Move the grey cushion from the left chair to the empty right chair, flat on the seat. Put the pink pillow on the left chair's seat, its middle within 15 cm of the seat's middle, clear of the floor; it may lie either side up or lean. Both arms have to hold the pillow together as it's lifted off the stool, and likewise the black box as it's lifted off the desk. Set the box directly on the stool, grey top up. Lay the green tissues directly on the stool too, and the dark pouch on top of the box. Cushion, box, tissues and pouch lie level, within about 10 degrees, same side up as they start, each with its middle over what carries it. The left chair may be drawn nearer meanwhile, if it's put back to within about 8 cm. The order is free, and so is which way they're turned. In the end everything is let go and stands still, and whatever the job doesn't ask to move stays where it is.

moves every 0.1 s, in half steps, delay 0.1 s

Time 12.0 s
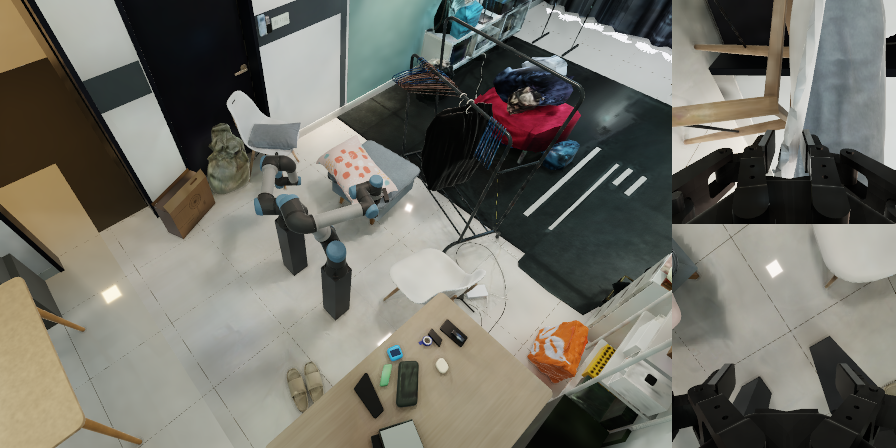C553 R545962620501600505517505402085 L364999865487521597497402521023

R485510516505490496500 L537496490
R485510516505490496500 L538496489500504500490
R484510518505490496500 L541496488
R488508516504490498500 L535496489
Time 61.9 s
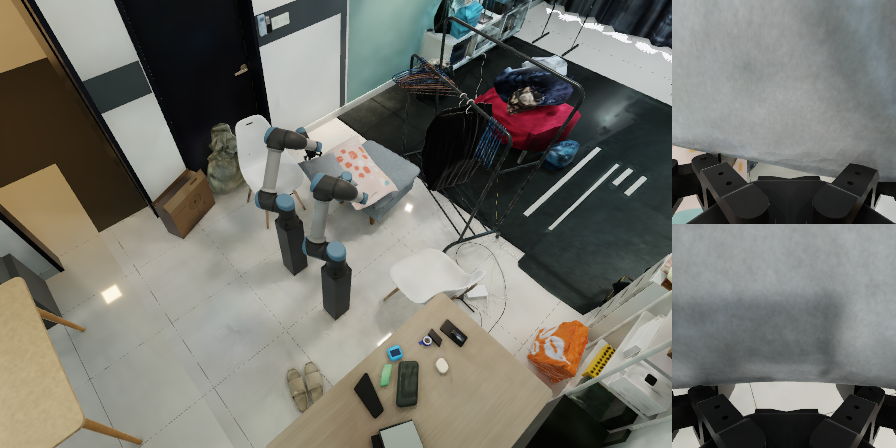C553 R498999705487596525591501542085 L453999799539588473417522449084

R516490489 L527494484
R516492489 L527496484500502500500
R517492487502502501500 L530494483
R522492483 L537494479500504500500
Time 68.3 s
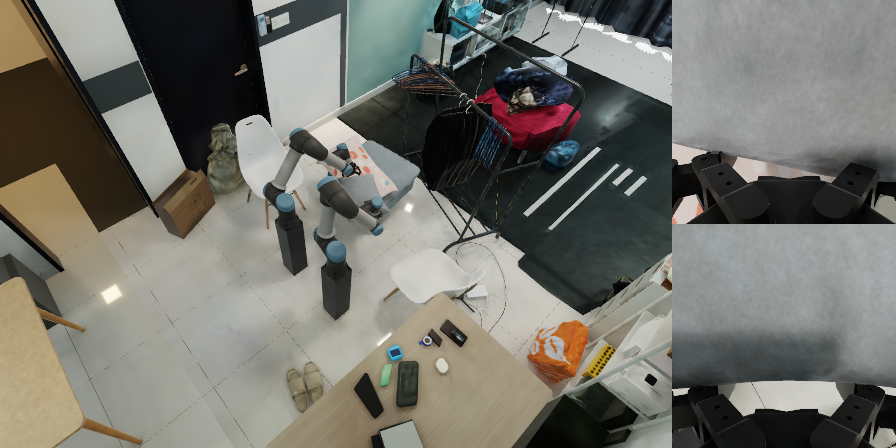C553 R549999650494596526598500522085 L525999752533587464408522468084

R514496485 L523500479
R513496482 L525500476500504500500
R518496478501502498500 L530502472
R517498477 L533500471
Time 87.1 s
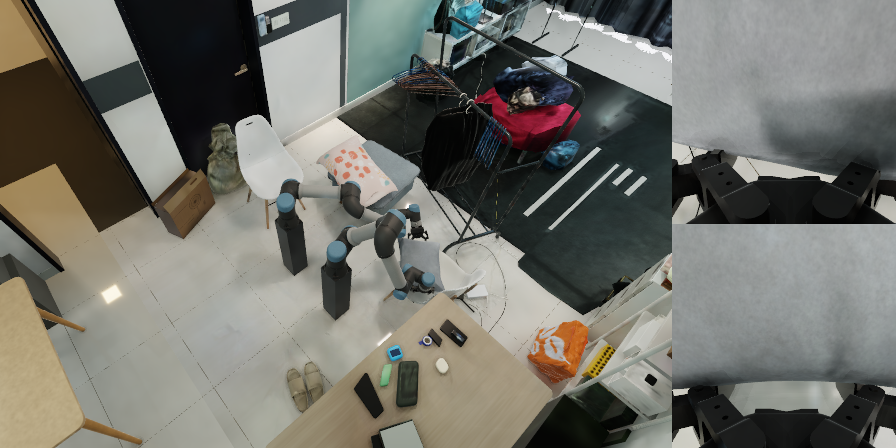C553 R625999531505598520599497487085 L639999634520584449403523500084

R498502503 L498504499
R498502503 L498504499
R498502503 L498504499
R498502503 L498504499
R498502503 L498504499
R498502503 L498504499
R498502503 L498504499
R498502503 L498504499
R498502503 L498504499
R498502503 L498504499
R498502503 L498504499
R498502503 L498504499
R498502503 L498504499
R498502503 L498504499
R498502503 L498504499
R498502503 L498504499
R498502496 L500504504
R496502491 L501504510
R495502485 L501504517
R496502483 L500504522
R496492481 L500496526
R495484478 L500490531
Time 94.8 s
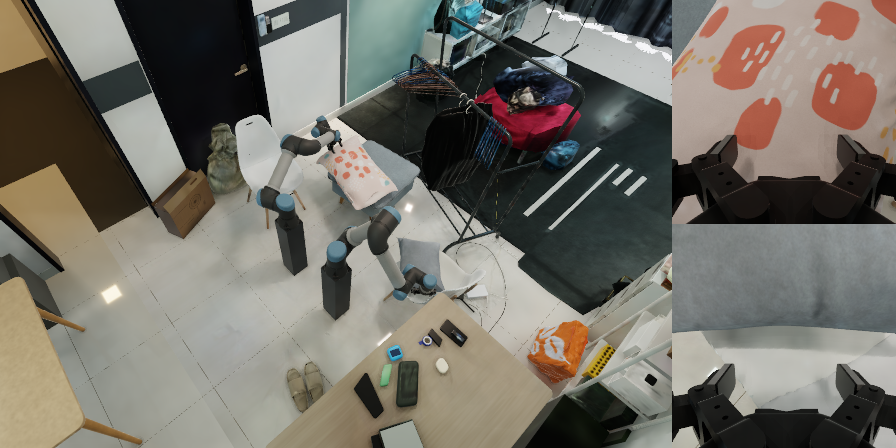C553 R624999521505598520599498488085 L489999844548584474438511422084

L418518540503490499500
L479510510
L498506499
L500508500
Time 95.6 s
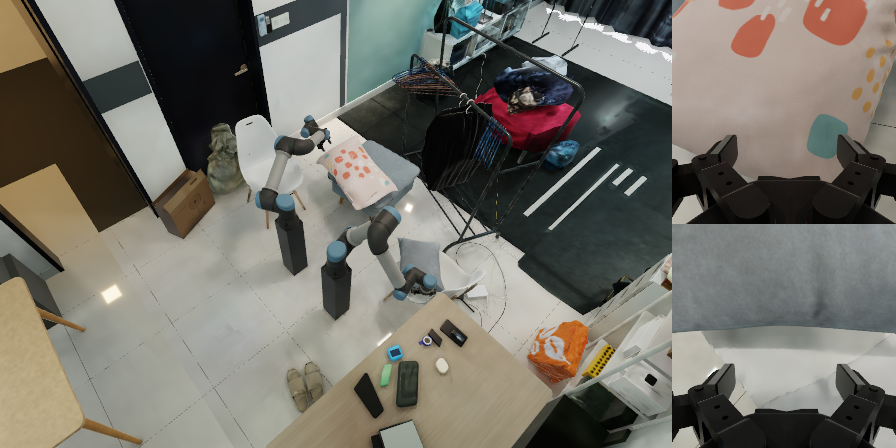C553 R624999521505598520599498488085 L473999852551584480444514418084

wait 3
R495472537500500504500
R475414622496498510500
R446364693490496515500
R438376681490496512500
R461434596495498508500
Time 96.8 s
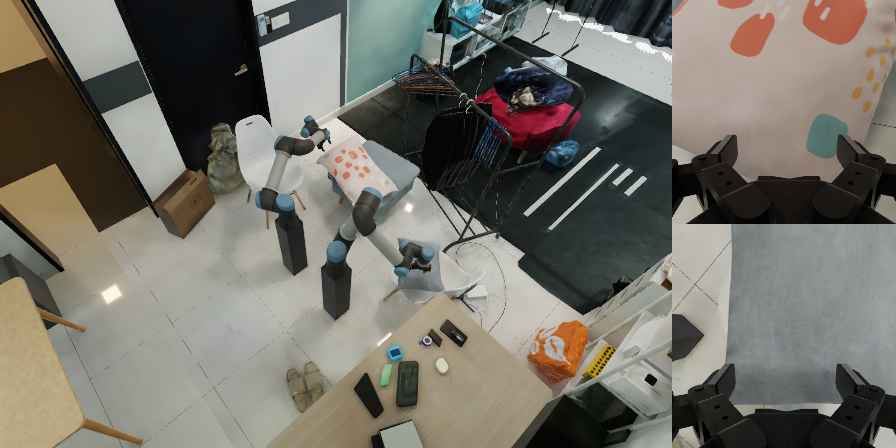C553 R615999551496599516599506489085 L473999852551584480444514418084

R502504508
R506506525498496499500
R513510554495494497500
R519514583492490495500
R520520614489488495500
R517524641490484494500
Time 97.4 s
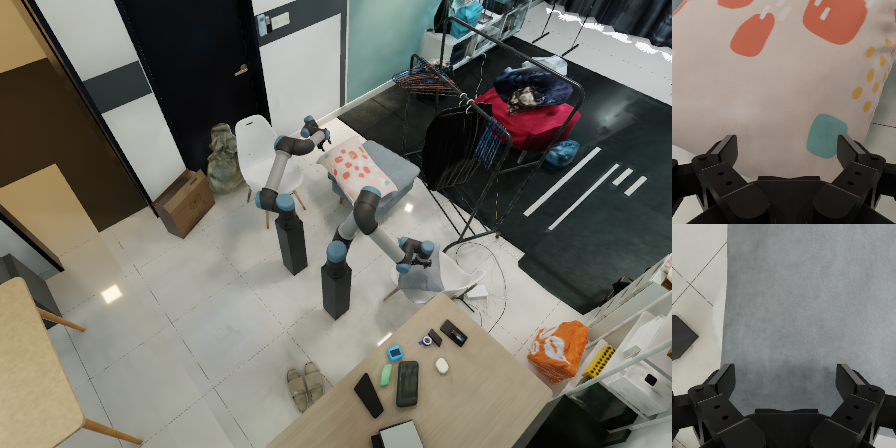C553 R618999561498599512600503493085 L473999852551584480444514418084

R512528668488484493500
R501528693489482488500
R485528711488480485500
R465528727490478482500
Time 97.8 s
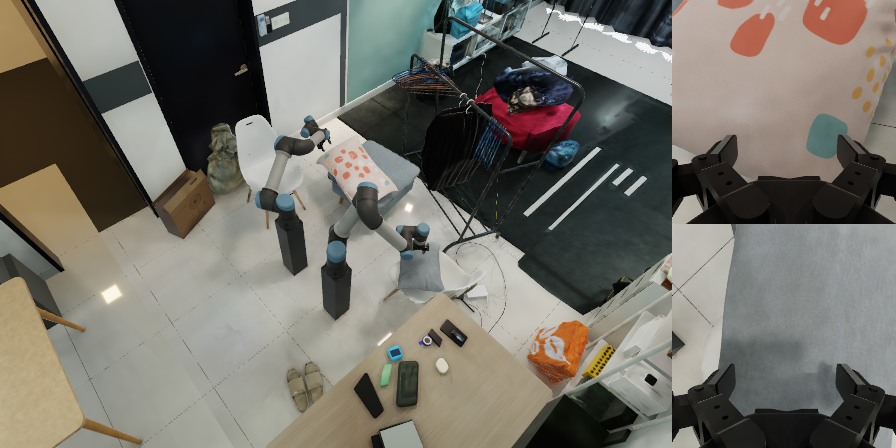C553 R619999592503600505600497504085 L473999852551584480444514418084

R443530739493478481500
R418528744497480479500
R392526744501478477500
R368524738503478476500
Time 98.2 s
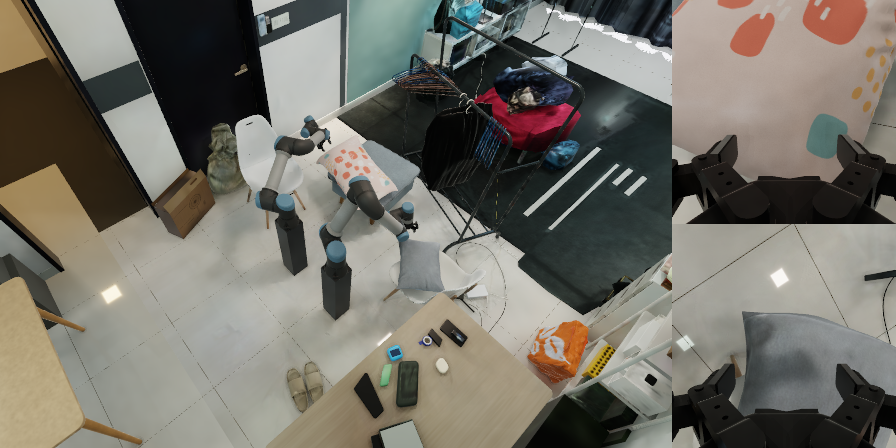C553 R608999635515599502597484517085 L473999852551584480444514418084

R344524728507478478500
R325522709510480480500
R312518689515480481500
R304516667515480484500
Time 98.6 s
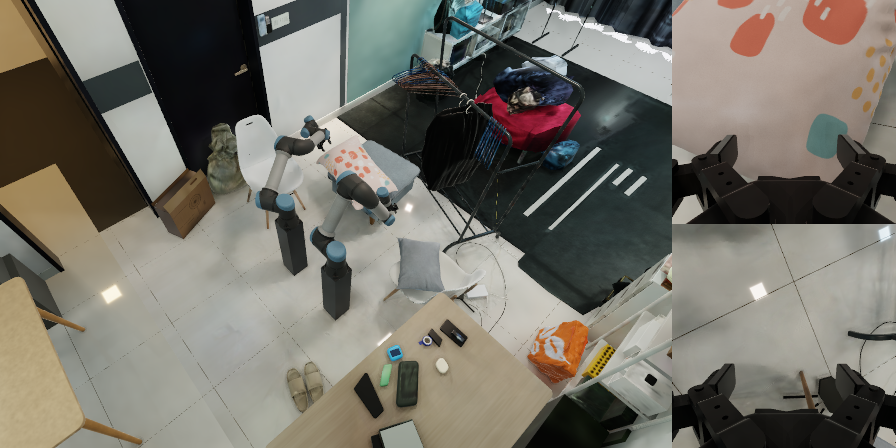C553 R580999675528595510591470529085 L473999852551584480444514418084

R301514642516482486500
R306514616516484489500
R319510591517486492500
R340510569516488494500
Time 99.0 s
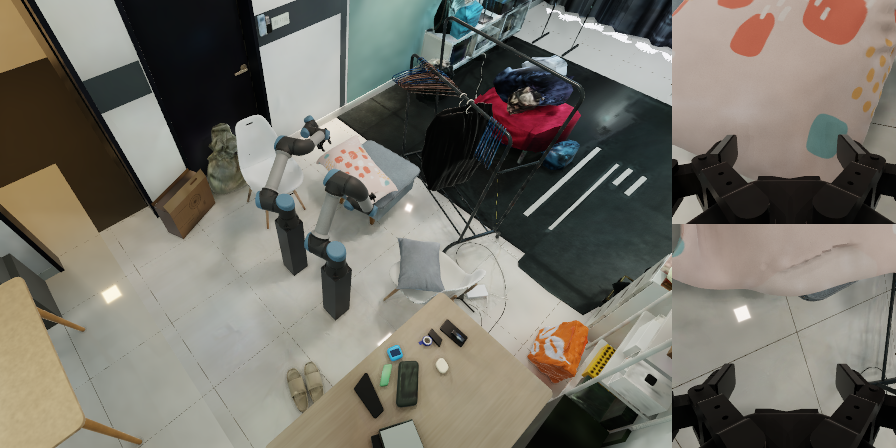C553 R545999700535591524584459535085 L473999852551584480444514418084

R366508550512490496500
R399508533509492496500
R437506517506494499500
R472504506
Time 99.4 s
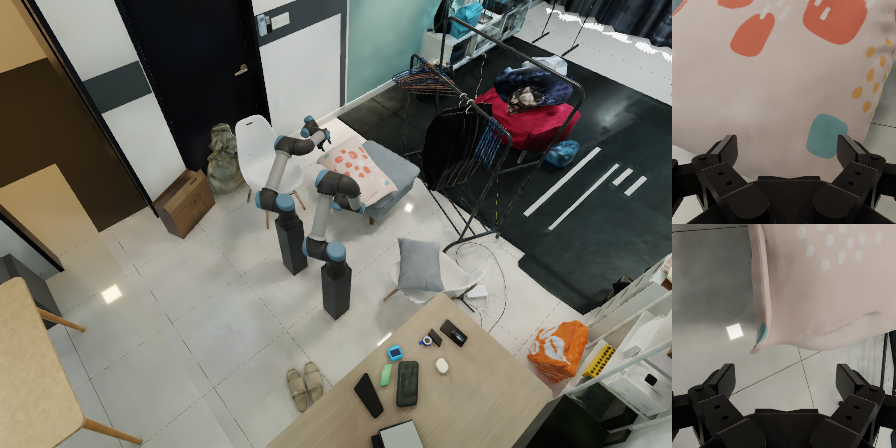C553 R523999709536587533581454536085 L473999852551584480444514418084

R493504500
R498504499
R498504499
R498504499
hold
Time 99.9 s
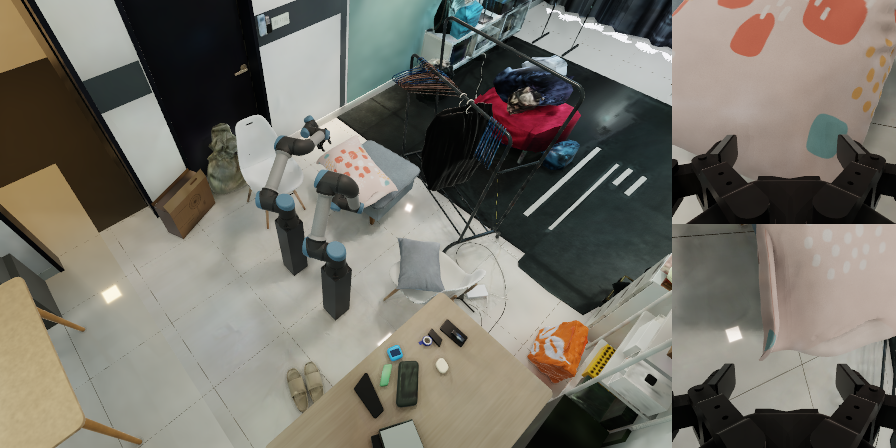C553 R521999710535587534580453537085 L473999852551584480444514418084

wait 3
R504510505
R508522510
R511530512
R511520509
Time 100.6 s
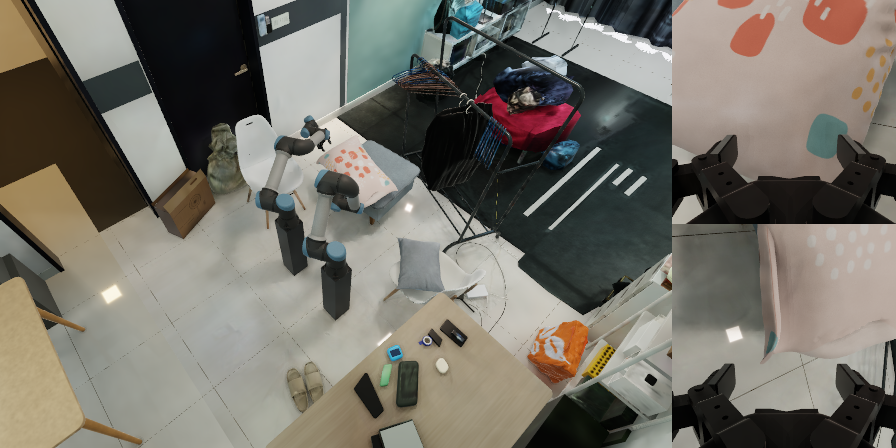C553 R521999711535587534580453537085 L473999852551584480444514418084

R512520510500500500494
R514520511500500500494
R516526512500500500495
R512518510
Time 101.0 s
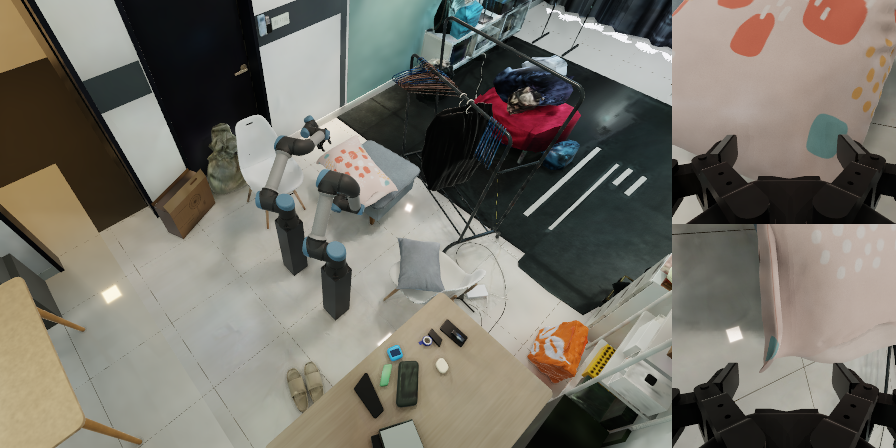C553 R523999712535587534580454537079 L473999852551584480444514418084

R512518510
R514516509
R514518509
R514516509
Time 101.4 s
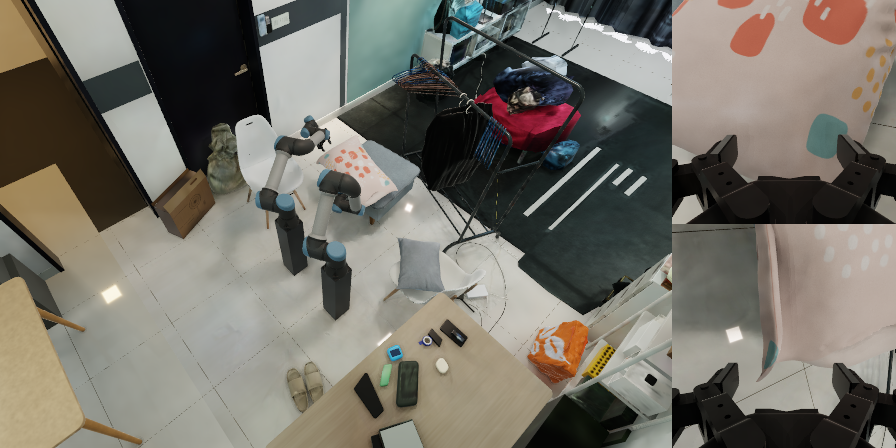C553 R524999714535587534580454537079 L473999852551584480444514418084

R510512506
R510510506
R510508506
R510510506
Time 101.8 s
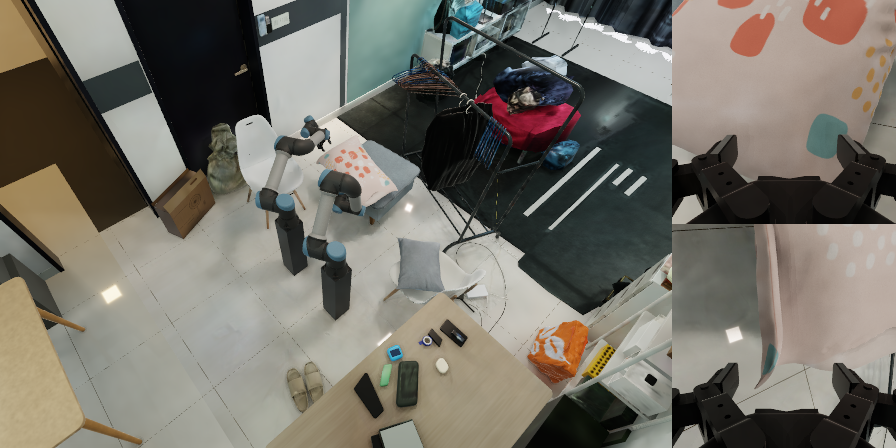C553 R525999715535587534580454537079 L473999852551584480444514418084

R511508505
R510508504
R510508506
R508506505
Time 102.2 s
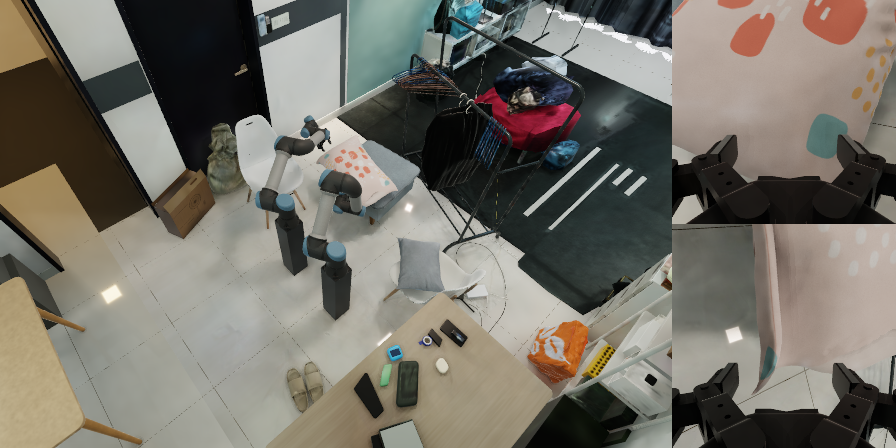C553 R526999716535587534580454537079 L473999852551584480444514418084

R508504505
R508504503
R508504503
R508504503
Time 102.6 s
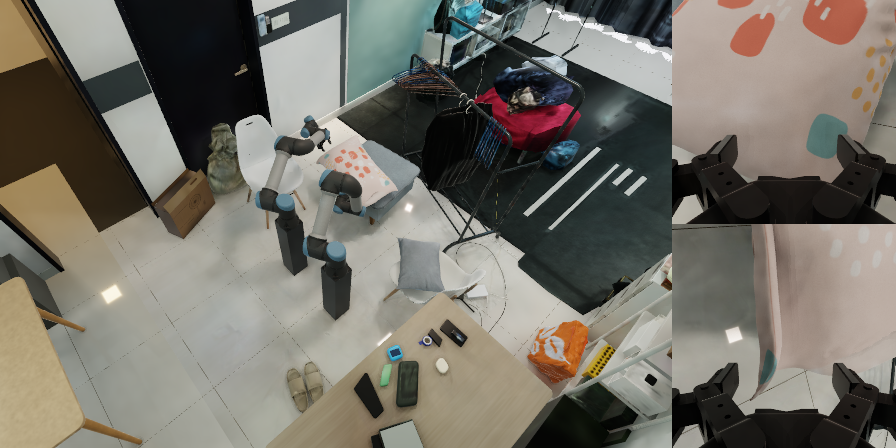C553 R526999716535587534580454537079 L473999852551584480444514418084

R510504504
R510504504
R510504504
R508504503
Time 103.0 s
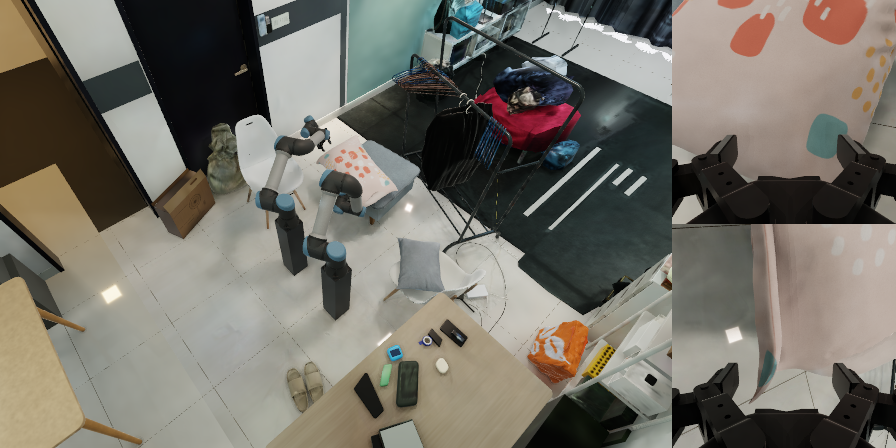C553 R527999716535587534580454537079 L473999852551584480444514418084

R507504504
R507504504
R507502504
R508504503
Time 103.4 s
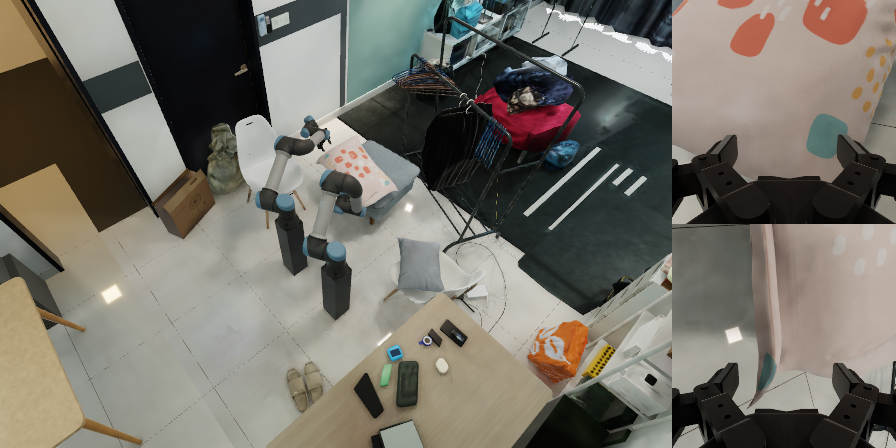C553 R527999717535587534580454537079 L473999852551584480444514418084

R508504503
R508502503
R506500502
R506498502
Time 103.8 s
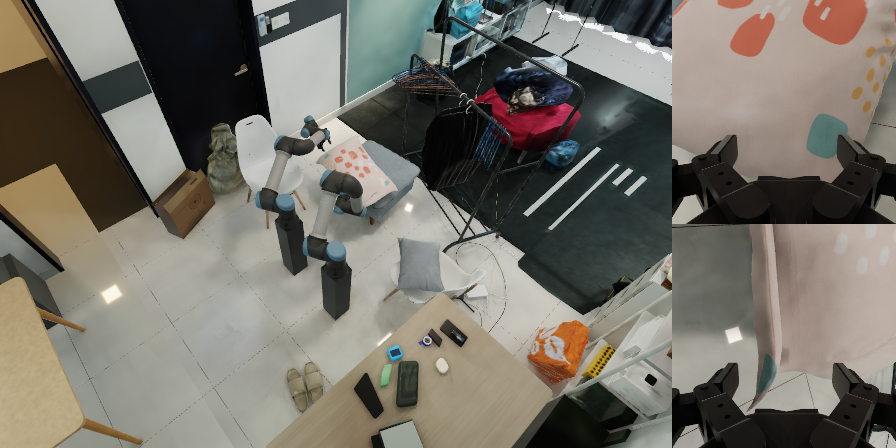C553 R527999717535587534580454537079 L473999852551584480444514418084

R506498502
R506498502
R504498500
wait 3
R500500500500500500460
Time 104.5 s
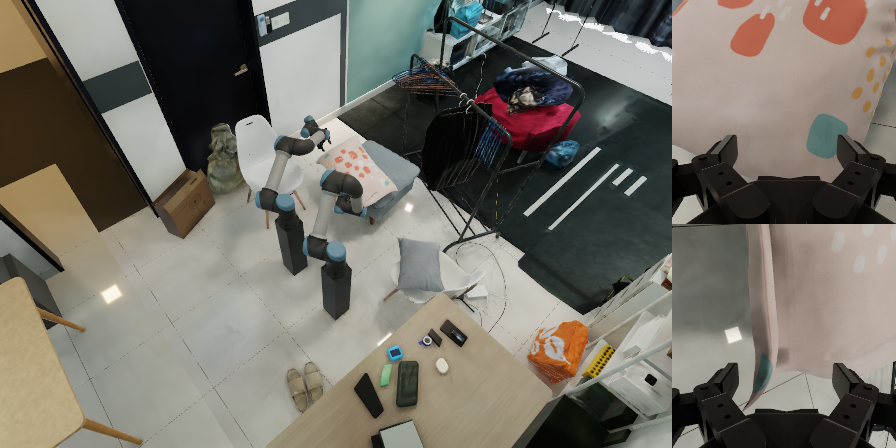C553 R528999717535587534580453537079 L473999852551584480444514418084

R500500500500500500460
R500498500500500500460
R500500500500500500460
R500500500500500500460
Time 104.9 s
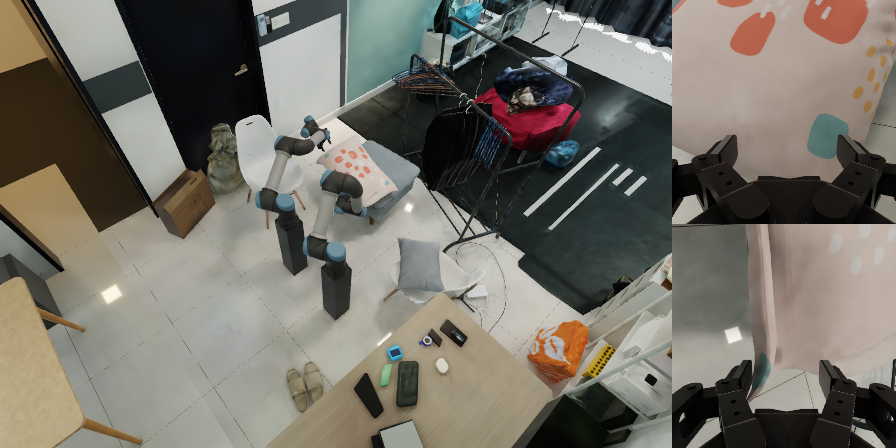C553 R528999717535587534580453537055 L473999852551584480444514418084

R500500500500500500460
R500502500500500500460
R500502500500500500460
R500500500500500500460
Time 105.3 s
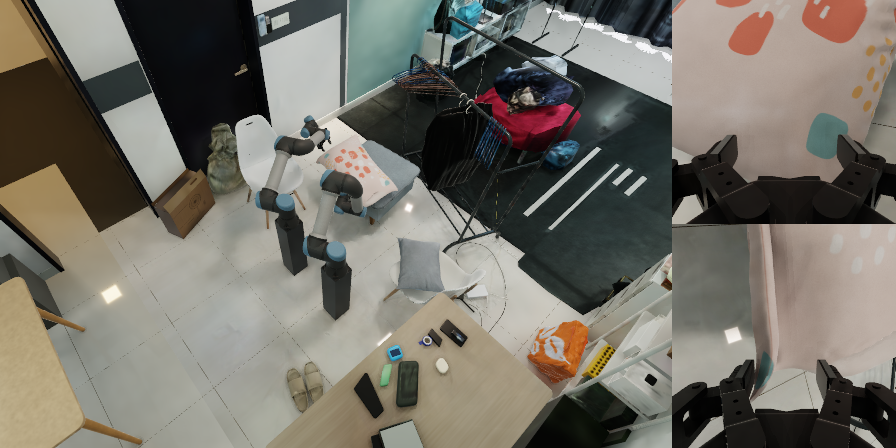C553 R528999717535587534580453537052 L473999852551584480444514418084

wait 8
R504500498
R508500495
R515500491500496500490
R522500488500494500490
R526500486500492500490
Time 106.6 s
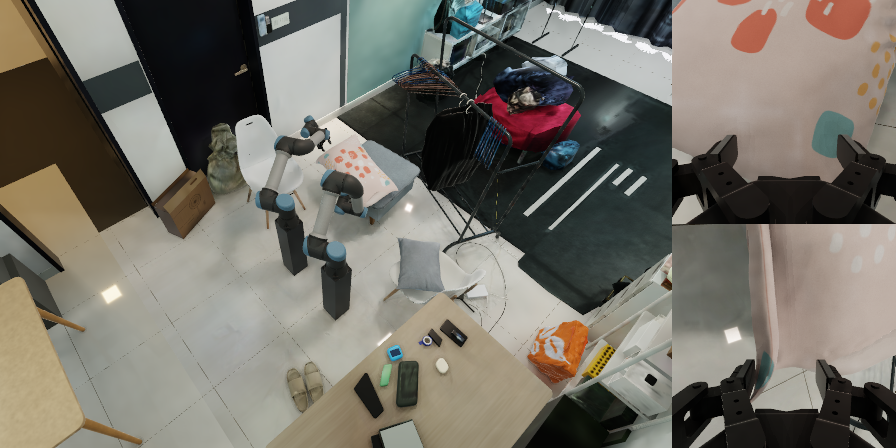C553 R530999716535587534580453538051 L473999852551584480444514418084

R529500485500492500490
R529500485500492500490
R531500484500492500490
R529498485500492500490
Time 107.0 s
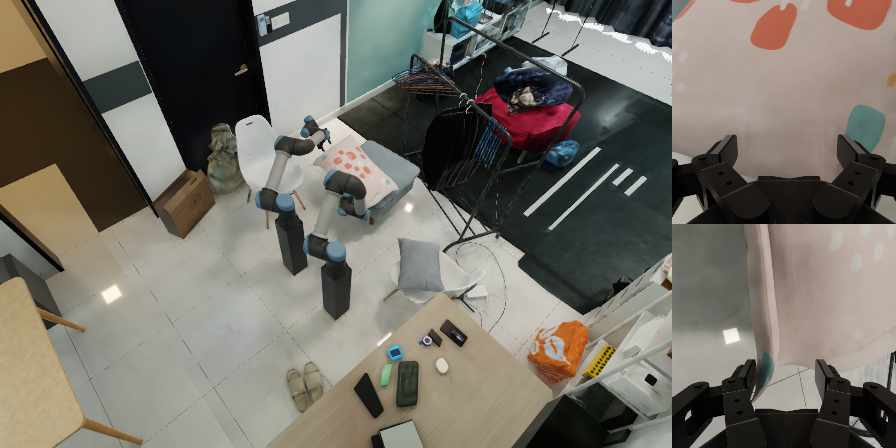C553 R535999714533587536578453542050 L473999852551584480444514418084

R529498485500490500490
R530498486500492500490
R530500486500492500490
R530500486500492500490
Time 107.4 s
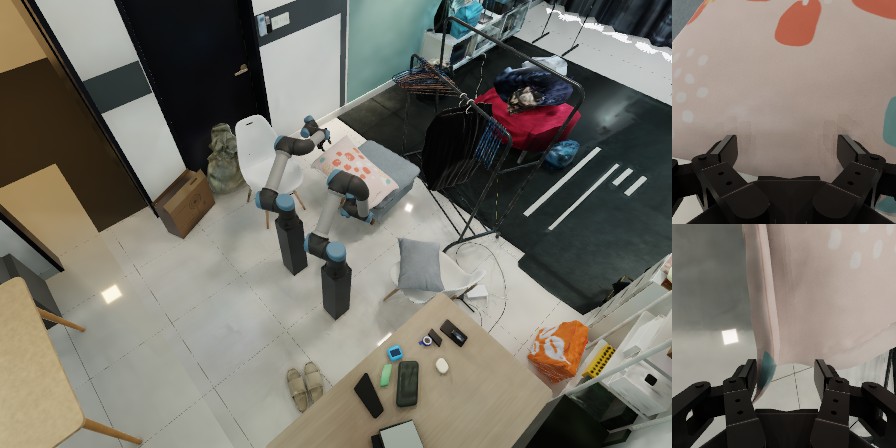C553 R540999712531587538575453546048 L473999852551584480444514418084

R529500488500492500490
R531498489500492500490
R531498489500492500490
R532498487500492500490
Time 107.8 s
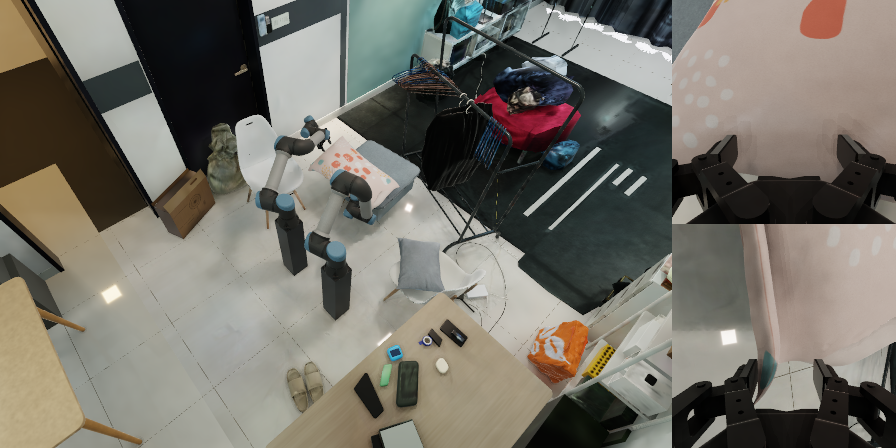C553 R546999710529587539573453550047 L473999852551584480444514418084

R532500487500492500490
R531500489500492500490
R533500490500492500490
R533500490498492499490
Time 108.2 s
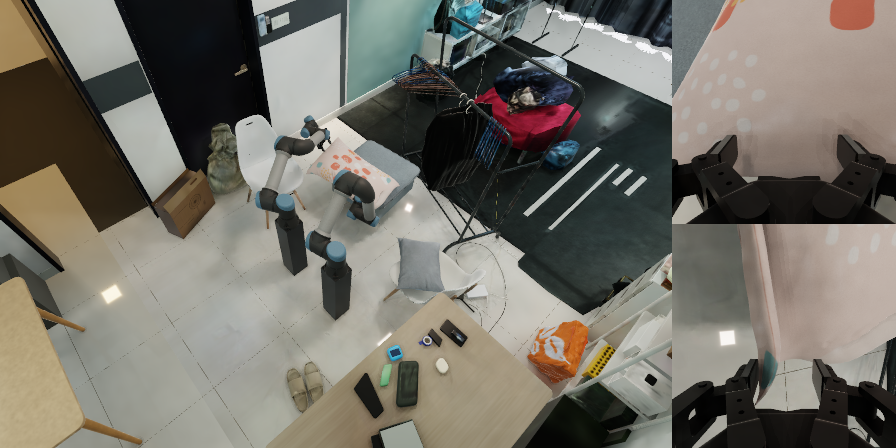C553 R551999708527587541570453554046 L473999852551584480444514418084

R533500490498492499490
R531500492500492500490
R531500492500492500490
R533500493500492500490
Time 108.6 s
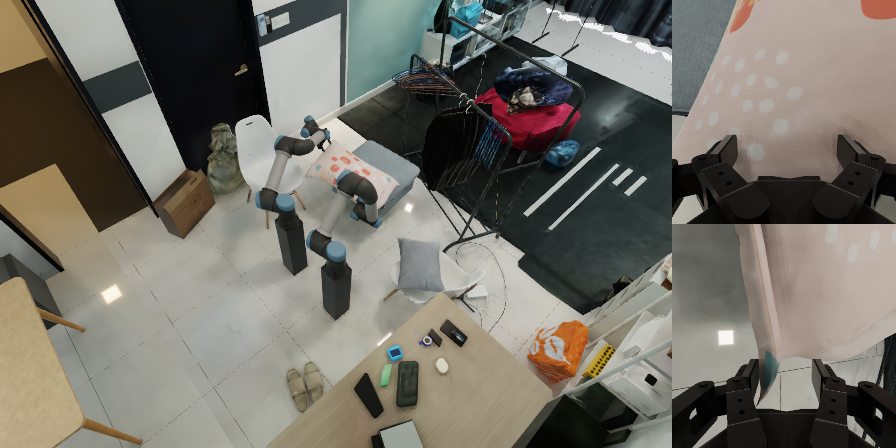C553 R557999706524587542567453558044 L473999852551584480444514418084

R534500491500492500490
R534500491500492500490
R533500493500492500490
R532500494498494499490
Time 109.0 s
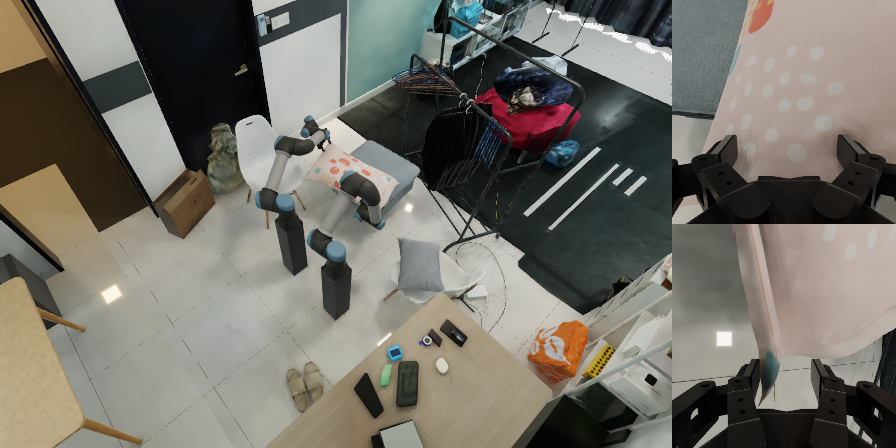C553 R562999705522587544564453561043 L473999852551584480444514418084

R529500495500494500490
R525502494
R519502496500496500490
R511502498497498501534
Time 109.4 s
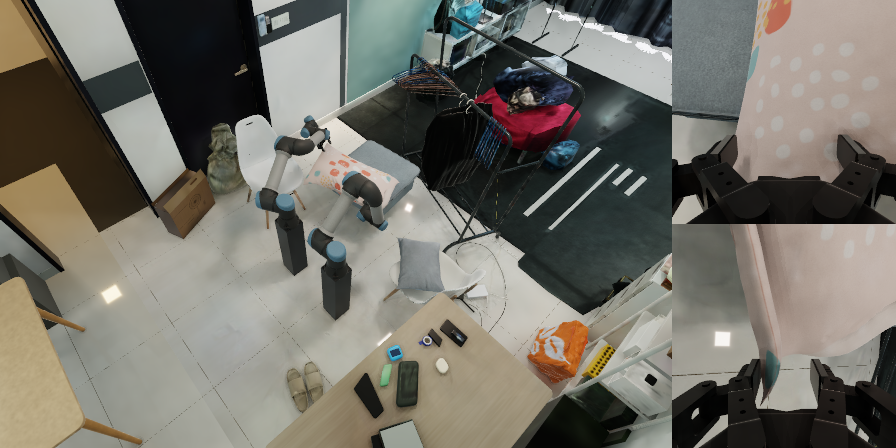C553 R567999705521587545561453563042 L473999852551584480444514418084

R504504498497498501534
R501502498499500502534
R501502498500500500527
R501500498500500500515
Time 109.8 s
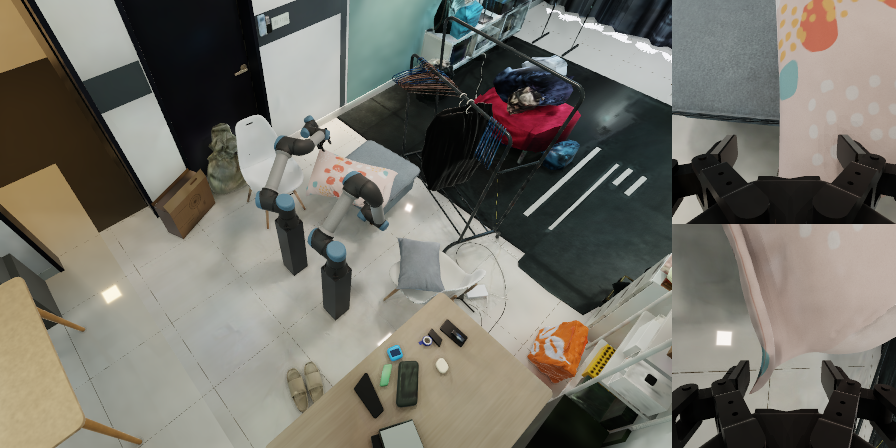C553 R568999704520588544561454564067 L473999852551584480444514418084

hold
hold
hold
hold
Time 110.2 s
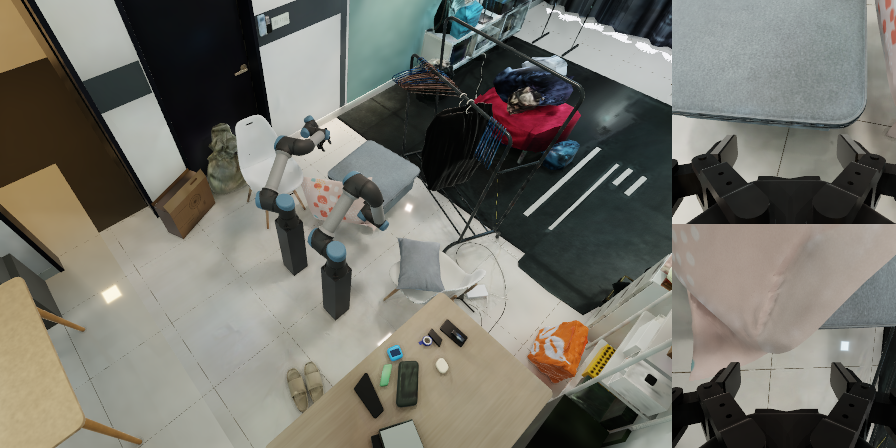C553 R568999704520588544561454565076 L473999852551584480444514418084

hold
hold
hold
hold
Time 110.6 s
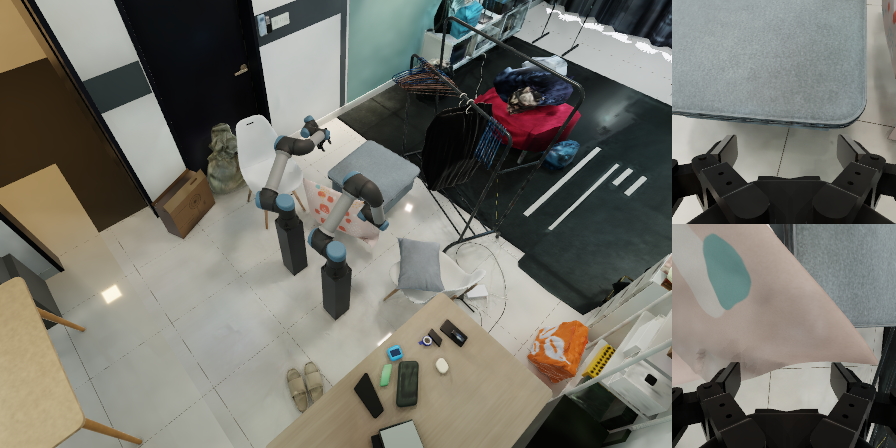C553 R568999704520588544561454565076 L473999852551584480444514418084

R498490496
R496478491
R494470487
R495468485
R495478490
R496478491500500500506
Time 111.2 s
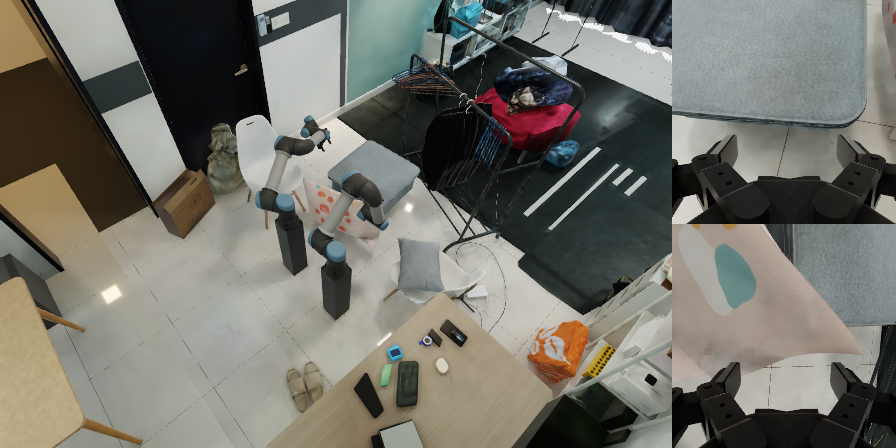C553 R567999702520588544561454565076 L473999852551584480444514418084

R495476490500500500506
R494468487500500500506
R494468484
R496478491
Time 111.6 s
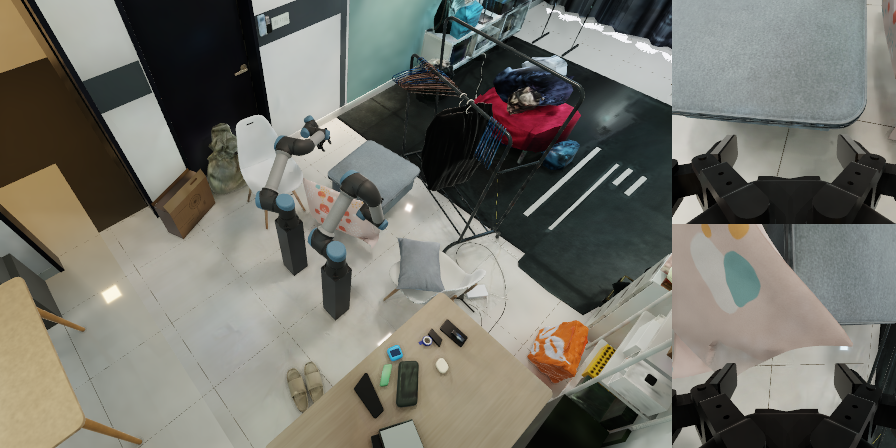C553 R566999699520588544561454565082 L473999852551584480444514418084

R496478491
R495474490
R494468484
R494468484
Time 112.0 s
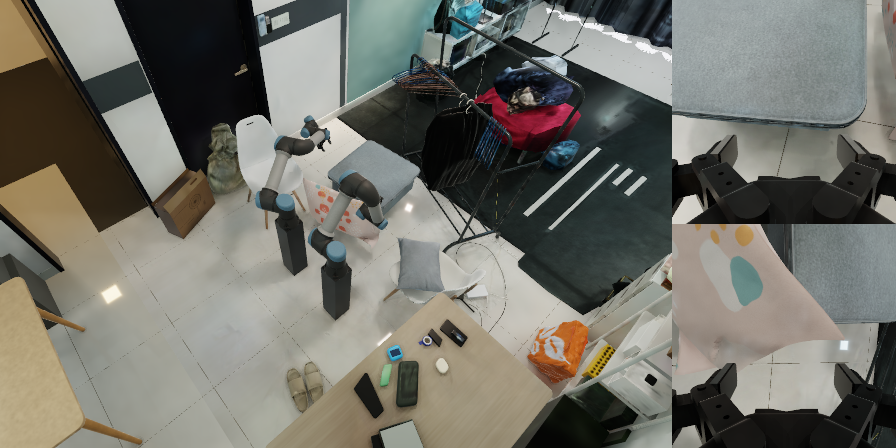C553 R565999697520588544561454565082 L473999852551584480444514418084

R496478491
R498488496
hold
hold
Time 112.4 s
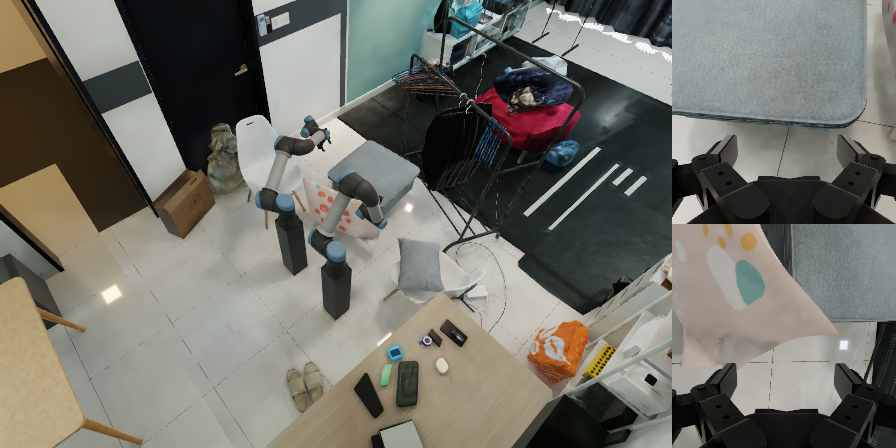C553 R564999696520588544561454565082 L473999852551584480444514418084

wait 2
R501500491501500503500
R502506463498496511500
R498510425497492524500
R489510391498488537500
R474502372507488545500
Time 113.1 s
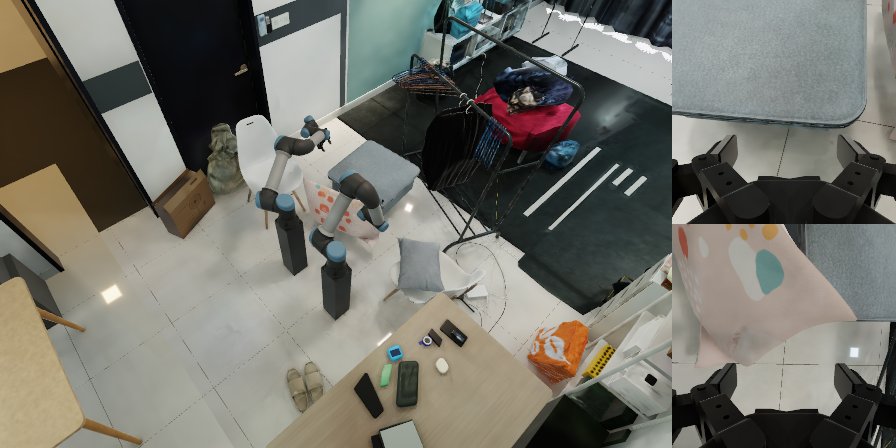C553 R564999687510590543563461567082 L473999852551584480444514418084

R460488368517490551500
R450468374529496551500
R445448392540504549500
R451434412547512542500
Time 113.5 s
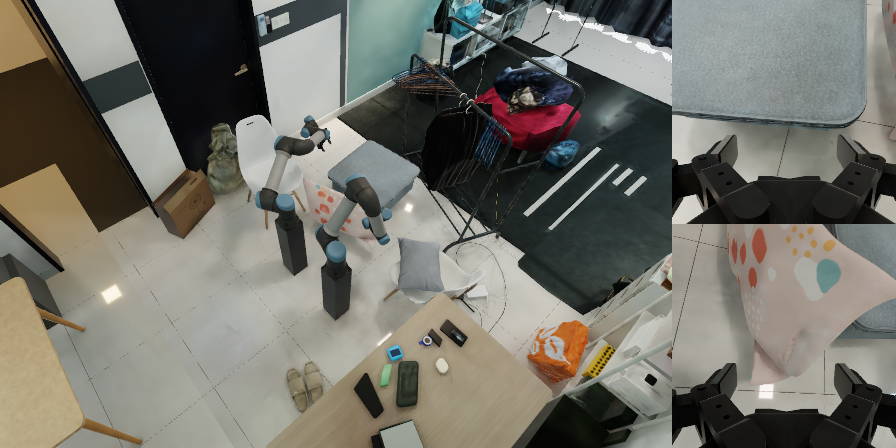C553 R556999664480582553570474567082 L473999852551584480444514418084

R462428436550516534500
R478430453544520523500
R489442469535520515500
R497462482522514509500
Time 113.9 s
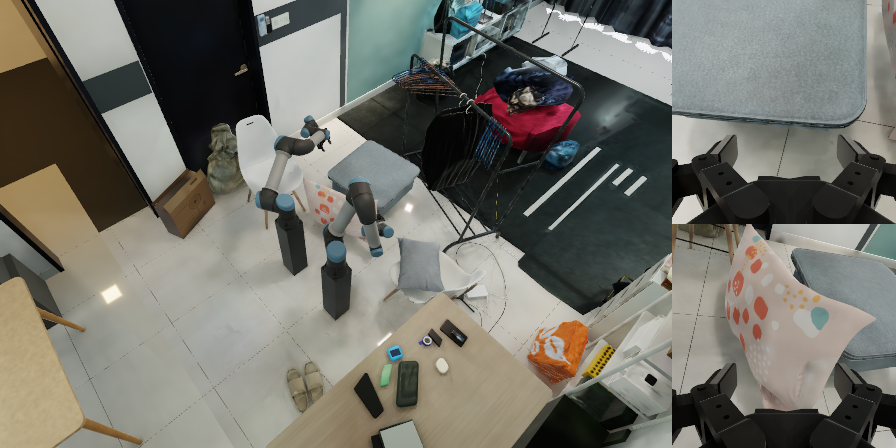C553 R550999653472558577581472551082 L473999852551584480444514418084

R498484492511506505500
R499496497
hold
hold
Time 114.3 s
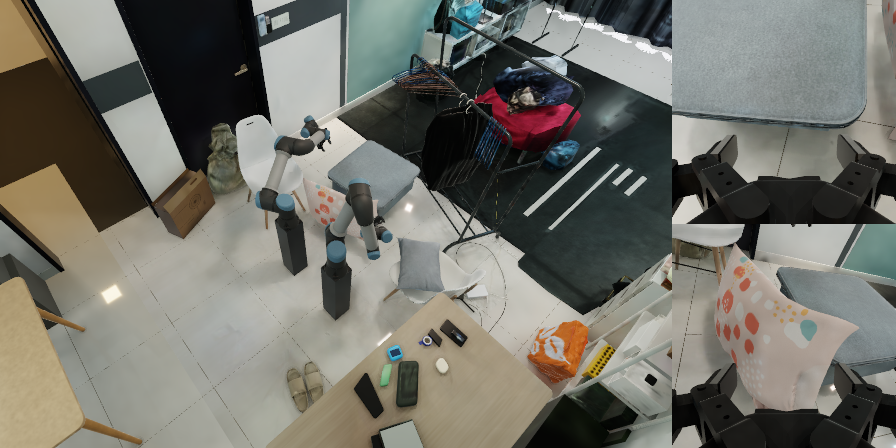C553 R549999651474551582584471545082 L473999852551584480444514418084

hold
L498500499
L496504500503500499500
L493508500506500499500
L488508500508498498500
L484510499511498498500
L478510498514498497500
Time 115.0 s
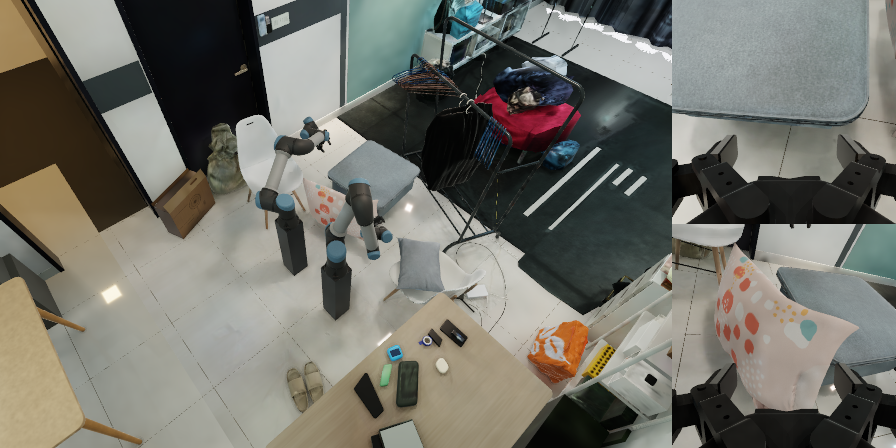C553 R549999651474551582584471545082 L471999852552584483445518418084

L473514497517500496500
L470514495518500497500
L468514491521500497500
L464512486523498498500
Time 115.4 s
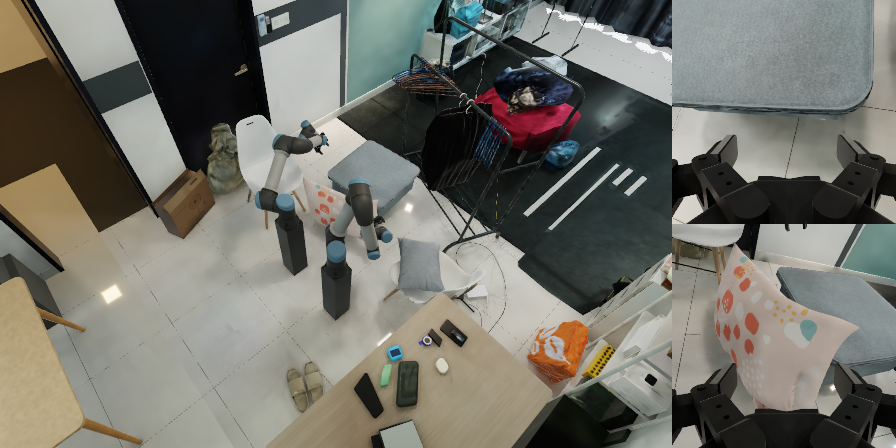C553 R549999651474551582584471545082 L468999851553584491445526420084

L458510480524498496500
L454508476525498497500
L452506467527498496500
L451502462528498497500
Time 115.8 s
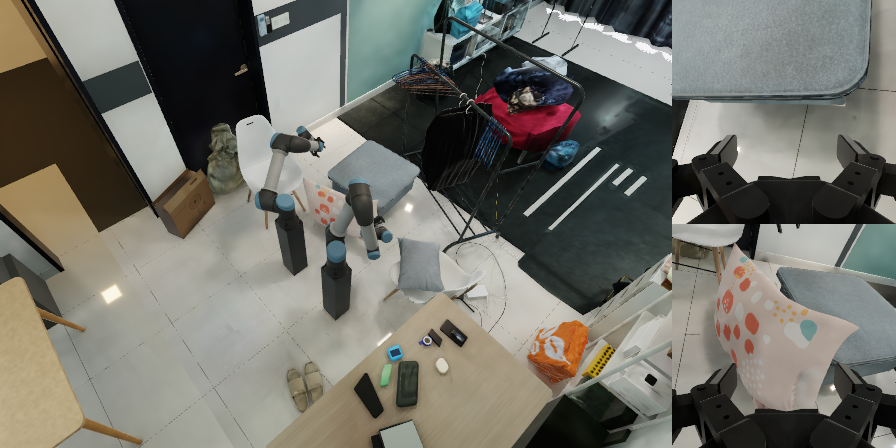C553 R549999651474551582584471545082 L461999846555583504447539425084

L449496453528498497500
L448490448530498498500
L446484440530498498500
L445480434530496498500
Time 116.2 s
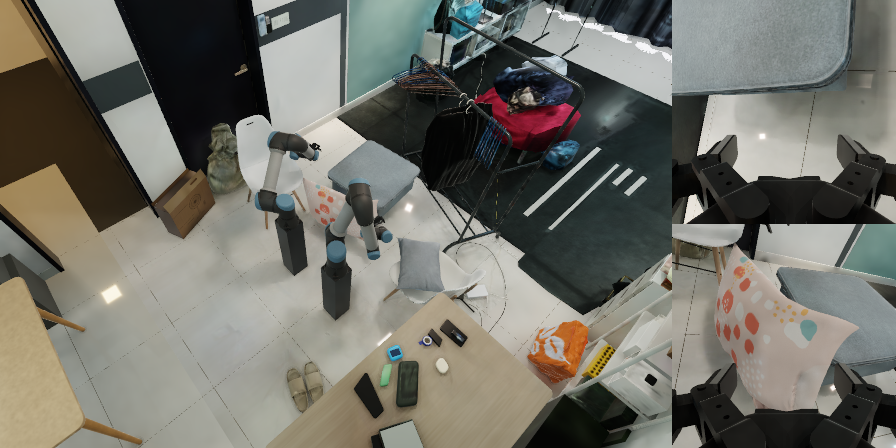C553 R549999651474551582584471545082 L452999837557580519449552432084

L443472429530496498500
L443466421530496498500
L444460417532498499500
L444454412532496499500
